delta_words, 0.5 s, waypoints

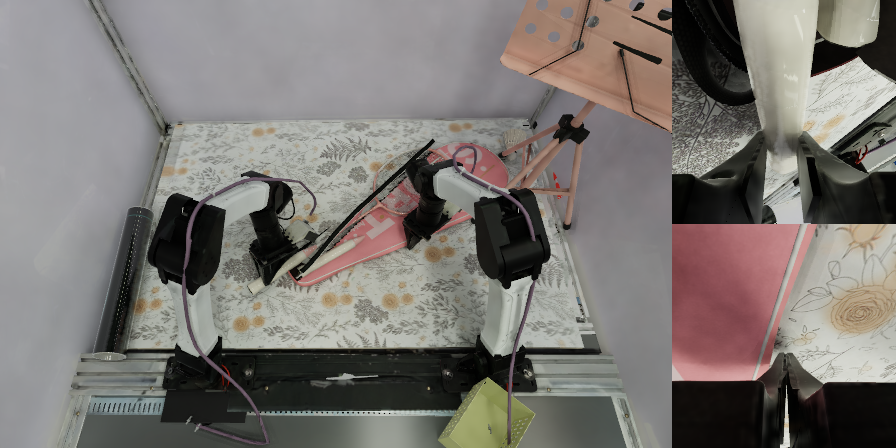R 172 935 489, 1 100 -3, 64 -3 -77, 0. L -192 925 399, 11 92 -38, 55 -37 -75, 24. Camera 955, -2 86 51, 100 3 0

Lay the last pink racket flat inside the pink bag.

R left 1 away 5 tipaway 1 L right 16 down 4 near 9 ccw 3 tipright 2 close 24
